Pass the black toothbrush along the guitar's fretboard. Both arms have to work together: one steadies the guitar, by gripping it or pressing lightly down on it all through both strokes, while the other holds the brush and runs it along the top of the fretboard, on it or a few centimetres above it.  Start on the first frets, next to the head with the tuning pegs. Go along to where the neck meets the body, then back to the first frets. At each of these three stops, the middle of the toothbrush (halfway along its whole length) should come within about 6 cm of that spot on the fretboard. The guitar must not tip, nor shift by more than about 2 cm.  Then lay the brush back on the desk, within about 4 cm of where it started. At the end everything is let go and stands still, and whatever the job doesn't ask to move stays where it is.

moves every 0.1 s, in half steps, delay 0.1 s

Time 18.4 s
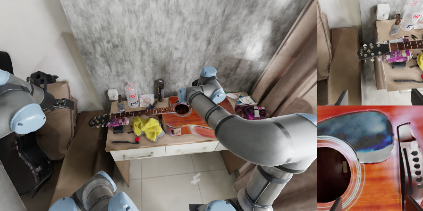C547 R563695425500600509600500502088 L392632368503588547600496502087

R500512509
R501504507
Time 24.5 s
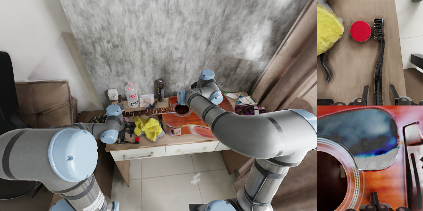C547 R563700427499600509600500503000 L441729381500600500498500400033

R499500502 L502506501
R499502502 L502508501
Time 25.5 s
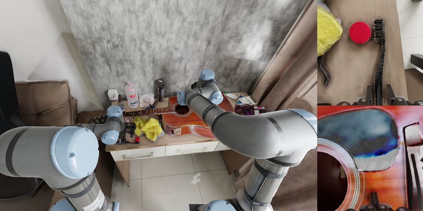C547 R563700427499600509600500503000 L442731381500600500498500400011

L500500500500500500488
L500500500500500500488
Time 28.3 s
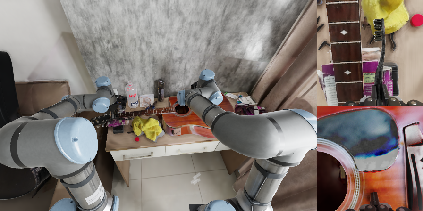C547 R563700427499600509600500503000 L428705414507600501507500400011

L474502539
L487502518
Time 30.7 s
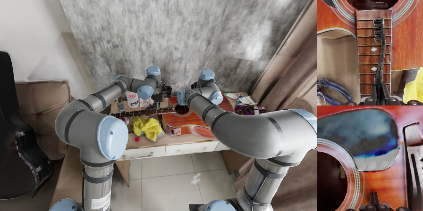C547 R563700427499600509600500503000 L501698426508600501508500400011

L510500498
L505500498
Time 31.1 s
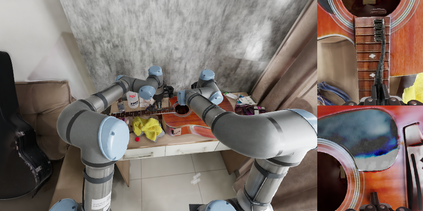C547 R563700427499600509600500503000 L502698425508600501508500400011

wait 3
L461502509
L367508519
L240516524
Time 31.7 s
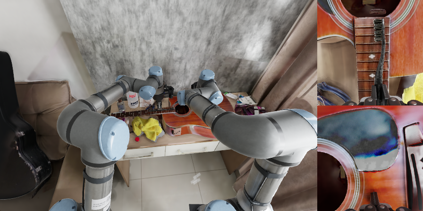C547 R563700427499600509600500503000 L500699426508600500508500400011

L259512520
L177518498
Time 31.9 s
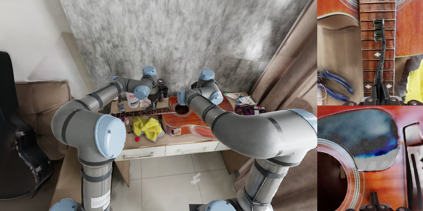C547 R563700427499600509600500503000 L484700428508600500508500400011

L252514490
L204522462
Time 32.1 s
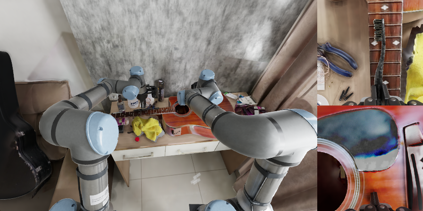C547 R563700427499600509600500503000 L466701428508600500508500400011

L277518464
L260522443
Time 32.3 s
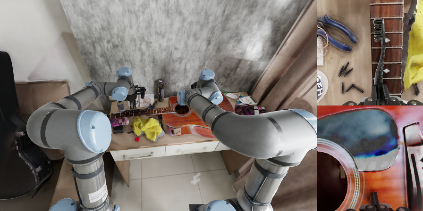C547 R563700427499600509600500503000 L450702426508600500508500400011

L298520443
L350514453
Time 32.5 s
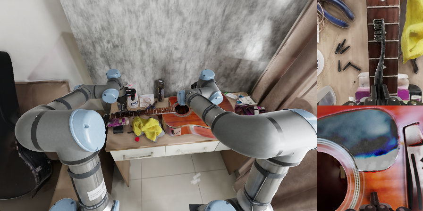C547 R563700427499600509600500503000 L437704423508600500508500400011

L404510466
L448504479
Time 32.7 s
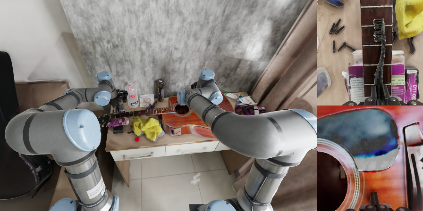C547 R563700427499600509600500503000 L428705420508600500508500400011

L474502489
L487500494
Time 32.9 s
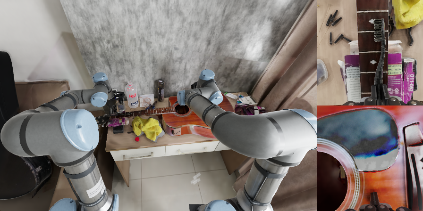C547 R563700427499600509600500503000 L426705419508600500508500400011

L495498498
hold
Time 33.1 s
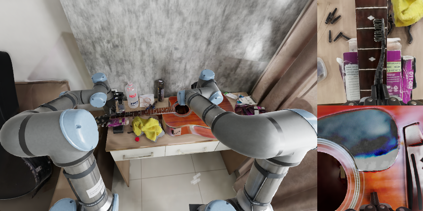C547 R563700427499600509600500503000 L425705419508600501508500400011

hold
hold
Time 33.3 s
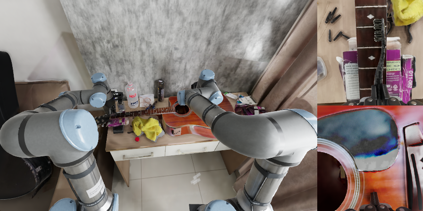C547 R563700427499600509600500503000 L425705419508600501508500400011

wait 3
L526504466499502502490
L575516387499510508490
L613530305500518515490
L601528322500518515490
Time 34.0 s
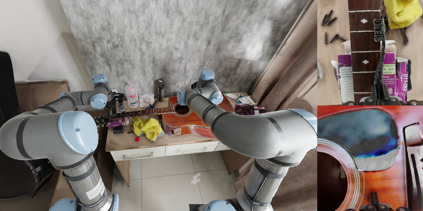C547 R563700427499600509600500503000 L430706412507600500506500400011

L589530325500516515490
L556522378500512511490
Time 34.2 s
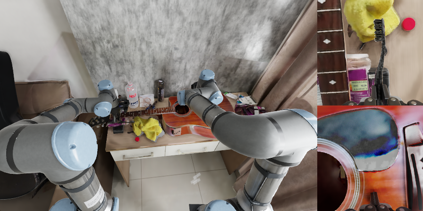C547 R563700427499600509600500503000 L437707399503600500502500400011

L533516421499508506490
L518508455
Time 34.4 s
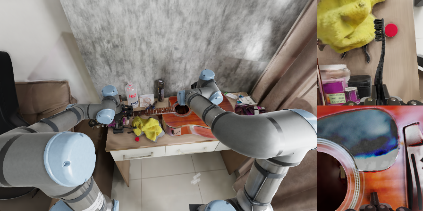C547 R563700427499600509600500503000 L440709392501600500499500400011

L508504477
L504502491
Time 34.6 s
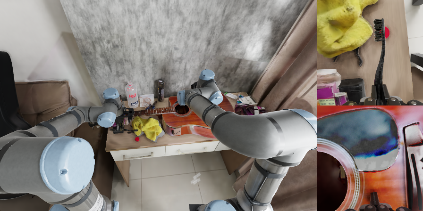C547 R563700427499600509600500503000 L441709390500600500499500400011

L502502496
hold
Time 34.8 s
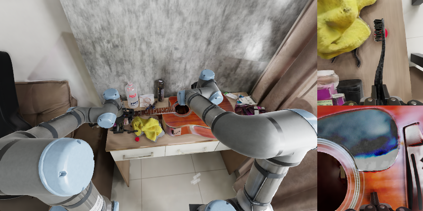C547 R563700427499600509600500503000 L441709390500600500498500400011

hold
hold
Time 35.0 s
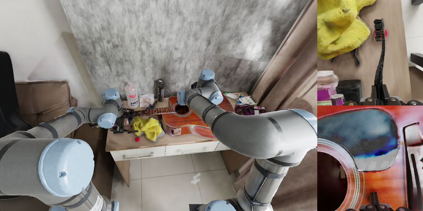C547 R563700427499600509600500503000 L441709390500600500498500400011

hold
L501528494
L502584470
L505638445
L505648434
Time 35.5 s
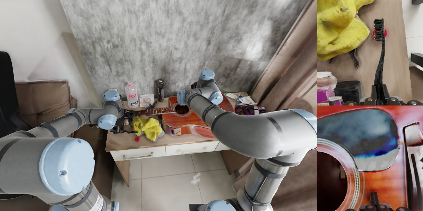C547 R563700427499600509600500503000 L442715388500600500498500400011

L504618443
L503578460
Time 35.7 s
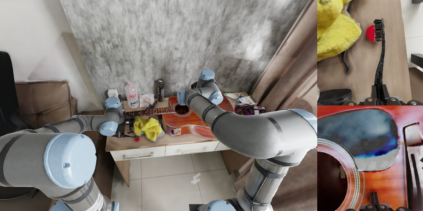C547 R563700427499600509600500503000 L442724384500600500498500400011

L502542477
L501522487
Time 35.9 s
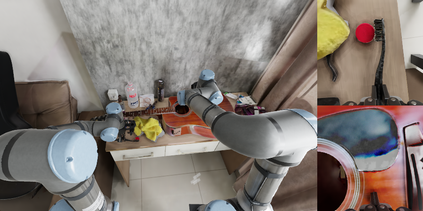C547 R563700427499600509600500503000 L442728382500600500498500400011

L501510494
L500506496
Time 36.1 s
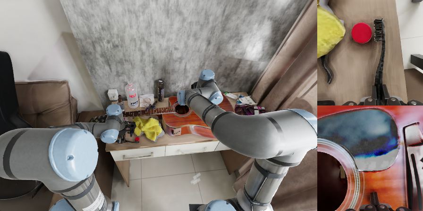C547 R563700427499600509600500503000 L442729381500600500498500400011

hold
hold
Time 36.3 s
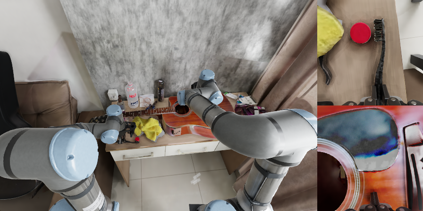C547 R563700427499600509600500503000 L442730381500600500498500400011

hold
hold
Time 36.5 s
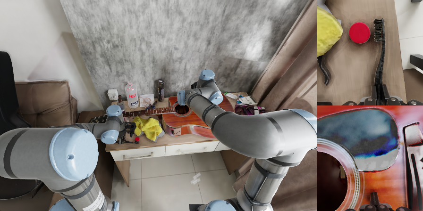C547 R563700427499600509600500503000 L442730381500600500498500400011

hold
R500496500 L499502502
R500492500 L499506502
R500488500498500499540 L499508502500500500522
R500484500498500499540 L501508503500500500522
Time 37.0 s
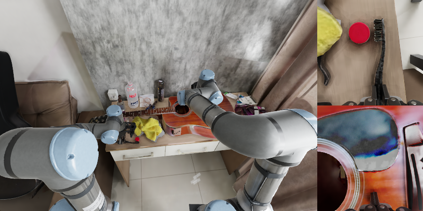C547 R563700427499600509600500503000 L442730381500600500498500400011

R500476500500500500540 L499506502500500500522
R499472502500500500540 L500504500500500500522
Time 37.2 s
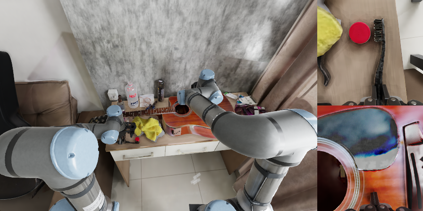C547 R563700427500600508600500502014 L442731381500600500498500400013

R499464502502500501540 L500500500500500500519
R499458502503500499540 L500496500
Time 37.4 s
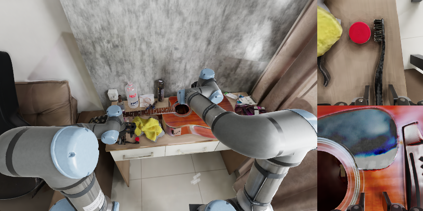C547 R563698427500600508600500502041 L442731381500600500498500400033

R499430502503500499540 L500462500500500500540
R499402502503500499540 L500426500500500500540
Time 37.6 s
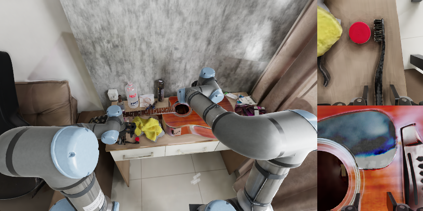C547 R563696427500600508600500502051 L442731381500600499498499400033

R499364502500500500536 L499380502502500501540
R499336502500500500522 L501344503502500501540
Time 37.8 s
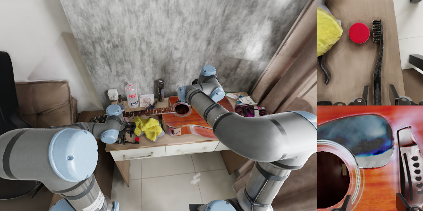C547 R563690427500600508600500502078 L442726381500600499498499400041

R499362502500500500509 L501368503502500501540
R500398500502500501507 L500404500502500501530
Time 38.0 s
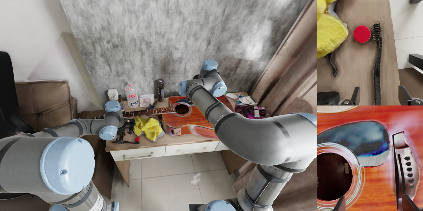C547 R563681427500600508600500502086 L442717381500600500498500400073

R500438500 L500442500500500500514
R500464500 L500468500500500500514
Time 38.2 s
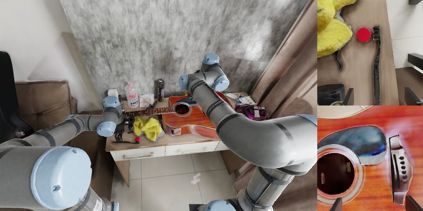C547 R563676427500600508600500502087 L442712381500600500498500400076

R500480500 L500482500500500500510
R500486500 L499490502
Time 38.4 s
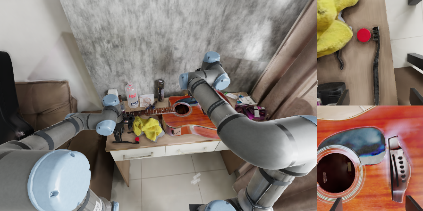C547 R563674427500600508600500502087 L442710381500600499498499400087

R500490500 L499494502
R500494500
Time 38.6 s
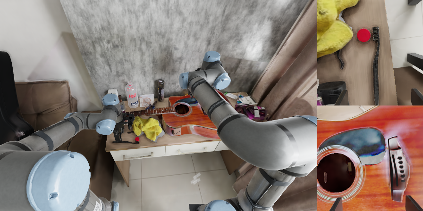C547 R563673427500600509600500502087 L442710381500600500498500400087

hold
hold
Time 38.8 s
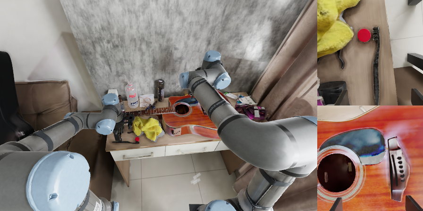C547 R563673427500600509600500502087 L442709381500600500498500400087

hold
hold
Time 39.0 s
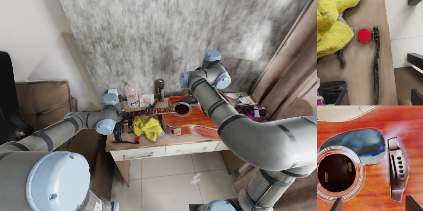C547 R563673427500600509600500502087 L442709381500600500498500400087

hold
hold
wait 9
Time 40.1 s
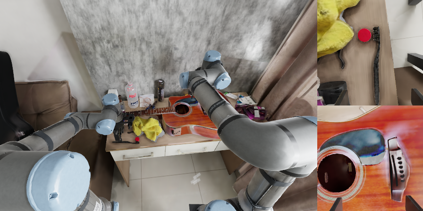C547 R563673427500600509600500502087 L442710381500600500498500400087

hold
hold
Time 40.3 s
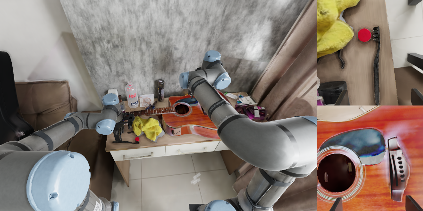C547 R563673427500600509600500502087 L442710381500600500498500400087

hold
hold
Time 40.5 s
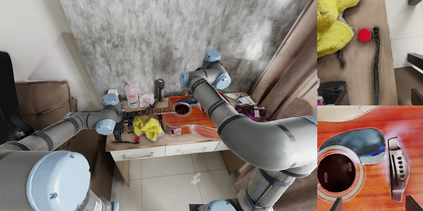C547 R563673427500600509600500502087 L442710381500600500498500400087

hold
hold
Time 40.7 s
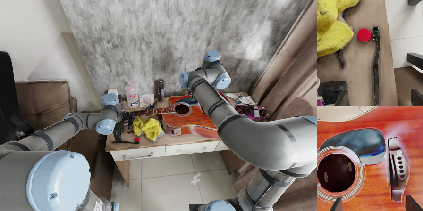C547 R563673427500600509600500502087 L442710381500600500498500400087

hold
hold
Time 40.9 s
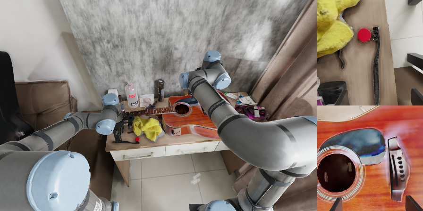C547 R563673427500600509600500502087 L442710381500600500498500400087

hold
hold
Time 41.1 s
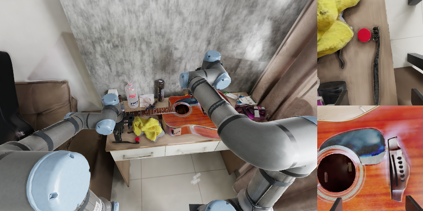C547 R563673427500600509600500502087 L442710381500600500498500400087

hold
hold
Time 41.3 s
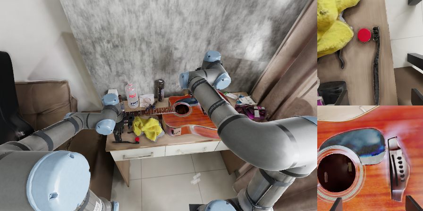C547 R563673427500600509600500502087 L442710381500600500498500400087

done
